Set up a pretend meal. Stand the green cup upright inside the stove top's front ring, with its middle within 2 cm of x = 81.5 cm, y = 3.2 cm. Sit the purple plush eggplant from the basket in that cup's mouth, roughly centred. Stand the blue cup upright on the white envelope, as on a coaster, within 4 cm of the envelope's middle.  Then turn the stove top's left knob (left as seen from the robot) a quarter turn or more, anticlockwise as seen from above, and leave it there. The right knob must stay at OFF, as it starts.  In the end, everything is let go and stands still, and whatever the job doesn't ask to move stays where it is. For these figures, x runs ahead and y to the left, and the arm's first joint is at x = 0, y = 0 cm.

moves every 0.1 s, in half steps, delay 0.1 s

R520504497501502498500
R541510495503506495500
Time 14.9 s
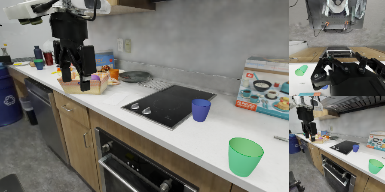C522 R456534348494600499425496566088e383451258

R568514491505510491500
R589520486506512489500
R599524484507514488500
R601526485507512488500
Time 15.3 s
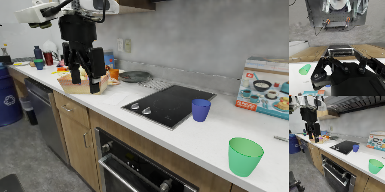C522 R465536347497600502429497570088e384450260

R601526485505512487500
R599524484505510487500
R599522484505510487500
R601522485505510487500
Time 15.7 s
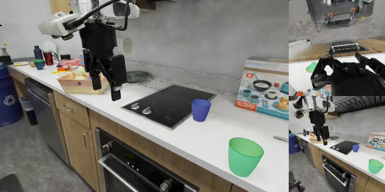C522 R478540345503600505434498575088e388448264

R602520486505510487500
R604518487505510487500
R604518487505510487500
R607516486505510487500
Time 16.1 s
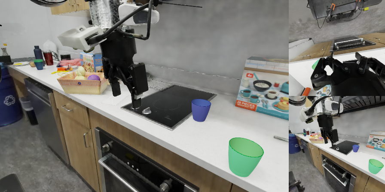C522 R491543343509599508440499580088e392447268

R607516486504510488500
R607516486504510488500
R609518487503510486500
R609518487503510486500
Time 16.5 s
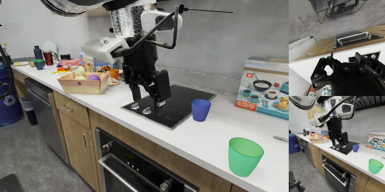C522 R505546341515598510445500584088e399446273

R609518487503510486500
R608518484504510488500
R609518485504510488500
R609518485505510487500
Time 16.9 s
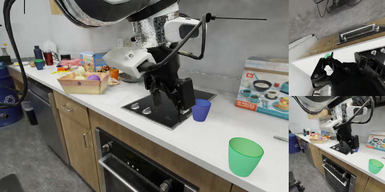C522 R518549339521597511451500587088e406445278

R609518487505512487500
R608520489505512487500
R607518491507512488500
R606518492507512488500
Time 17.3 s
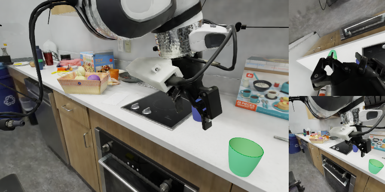C522 R532552336528595512456502590088e414446283

R606518492508512489500
R604518491507512488500
R582514494505508491500
R575512494504506493500
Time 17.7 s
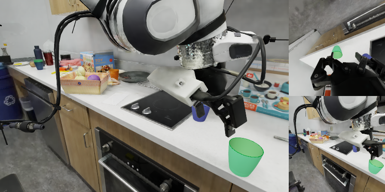C522 R544555335533594512463501593088e422448288

R568508495504506493500
R565506496505506491500
R557504494505504491500
R550504495504502493500
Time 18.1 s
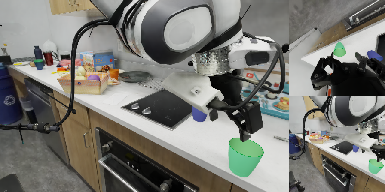C522 R552557334536593512466501594088e427450291

R543502496503502495500
R540500496503502495500
R538500497503502495500
R536500496503502495500
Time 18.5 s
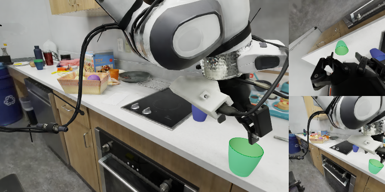C522 R556557334537592512468500595088e430451292

R536502496503502495500
R533500497503500495500
R527500496
R522498498
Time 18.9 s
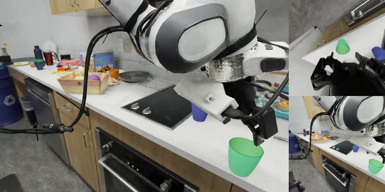C522 R558558333538592512469500595088e432452293

R517496498
R516494499
R514494499
R512496499
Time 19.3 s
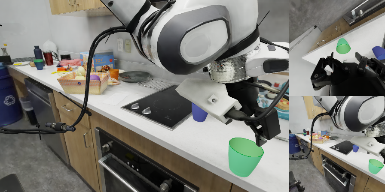C522 R559558333539591513469500595088e432452294

R507500499
hold
hold
hold
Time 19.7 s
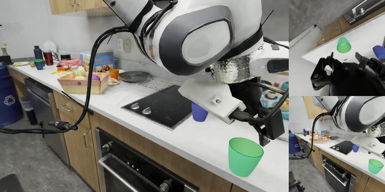C522 R561558333540591513468500595088e433453294

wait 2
R501518507
R502538513
R510558515
R517568516
R519562512
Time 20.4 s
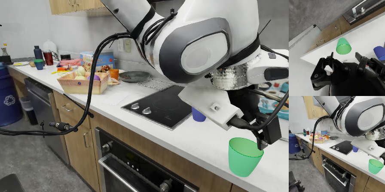C522 R561564334540591514468500595088e436455296

R522552509
R520540508
R519530508
R516522508
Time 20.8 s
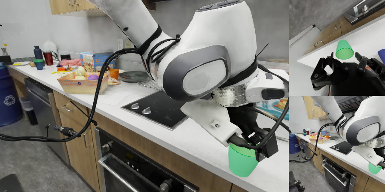C522 R564572335540591513469500595088e441458299

R514518507
R511516508
R510518507
R510518507
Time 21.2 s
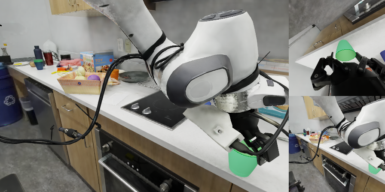C522 R565574336540591513469500595088e444460300

R508514506
R506510505
R504504505
hold
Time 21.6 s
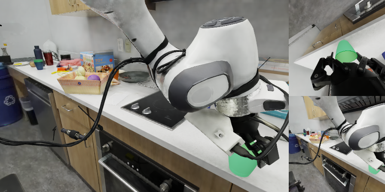C522 R566576336540591513469500595088e445461301

hold
hold
hold
hold
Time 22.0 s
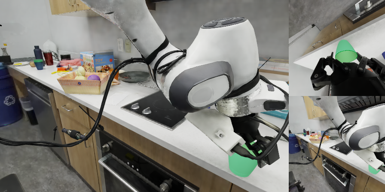C522 R567576337540591513468500595088e445461301

R498500499500500500460
R498500499500500500460
R498500499500500500460
R498500499500500500460
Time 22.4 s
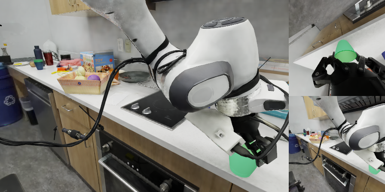C522 R567576337540591513468500595078e445461301

R498500499500500500460
R498500499500500500460
R495478497
R492456498
R483430507
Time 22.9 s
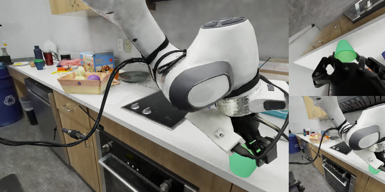C522 R567575337540591514468500595078e444460300

R472410515
R455420538498494504490
R444438554497490505490
R435464567497490505490
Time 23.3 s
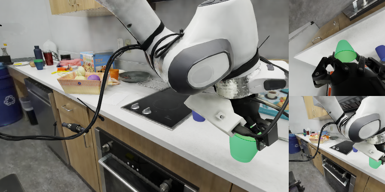C522 R565564343542589517465499594078e440458300

R433484571495490506490
R432496573495490506490
R434498574495490506490
R437498573497490505490
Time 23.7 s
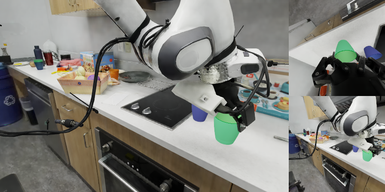C522 R559562356540590519458499591078e437456301

R438496571497490505490
R439494572495490504490
R444494572495490504490
R446492576495490504490
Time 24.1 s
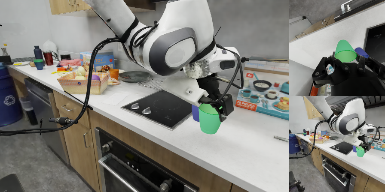C522 R551563369538590522451499587078e435456304

R451492576495490504490
R456492579495490504490
R461494579494490503490
R466496582494490503490
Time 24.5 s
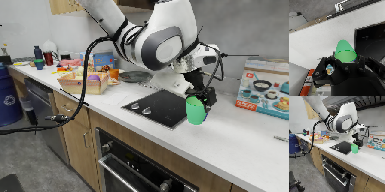C522 R544561382536590526444498583078e434457306

R471500584494490503490
R475502586494490503490
R478502588494490503490
R480502589495490502490
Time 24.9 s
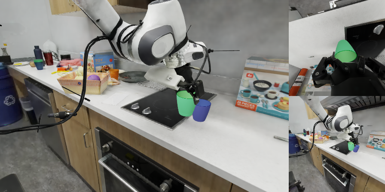C522 R539561396534590529438498578078e434458310

R482502590495490502490
R483502588493490501490
R485502589492490503490
R486502590492490503490
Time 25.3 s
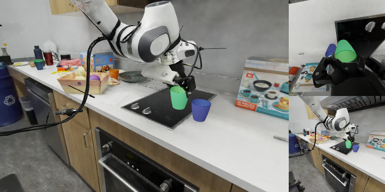C522 R535561410531590532432498573078e436461315

R489502594493492501490
R490502592493490501490
R491502595493490501490
R491502595493490501490
